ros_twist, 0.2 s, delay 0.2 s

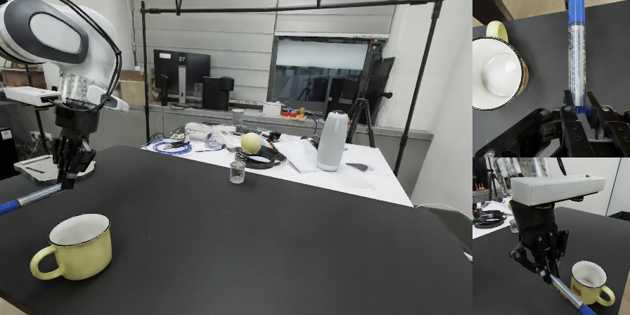R 367 188 132, -34 4 -94, 16 99 -2, 17. Camera 98 -301 370, 87 35 -34, 39 -92 6

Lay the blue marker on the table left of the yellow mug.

twist: {linear: {x: -0.012, y: 0.028, z: -0.094}, angular: {x: -0.01, y: 0.06, z: -0.02}}
gripper: {position: 0.000}
